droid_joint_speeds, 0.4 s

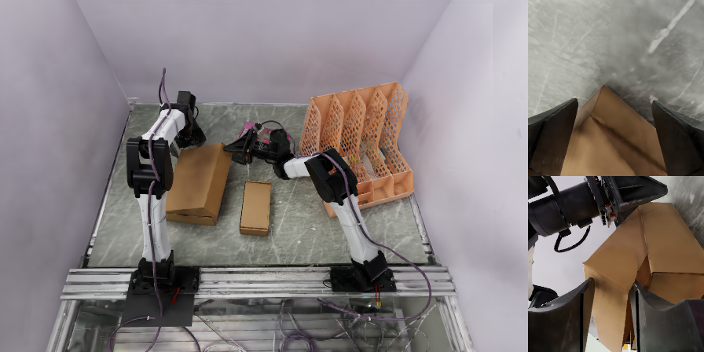R joints 32 143 87 55 -43 89, 424 132 112, 26 97 -1, 2 -2 -100, 40. L joints -4 129 107 -51 -16 -34, 475 294 49, 30 24 -93, 54 -84 -4, 85. Camera -186 43 943, 52 -4 -85, -1 -100 4

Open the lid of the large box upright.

[-0.02, -0.01, 0.03, 0.00, -0.06, 0.03, 0.59, 0.02, 0.02, 0.05, -0.04, 0.01, 0.02, 0.08]
